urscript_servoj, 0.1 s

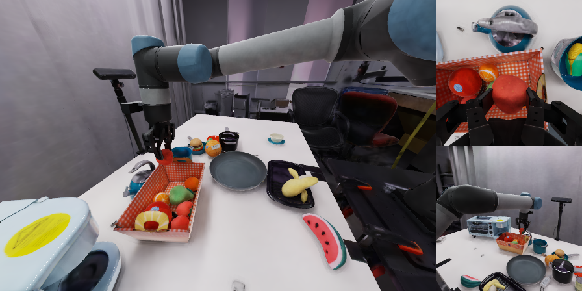R joints -183 -39 48 -98 -83 -9, 819 126 180, -1 12 -99, 10 -99 -12, 42. Camera 532 434 427, 27 -82 -50, -95 -31 0
servoj([-3.1871, -0.6774, 0.8391, -1.7123, -1.4525, -0.1509])
rq_move(128)

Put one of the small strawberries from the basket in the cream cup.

servoj([-3.3374, -0.7580, 0.9913, -1.7890, -1.4692, -0.1627])
rq_move(248)
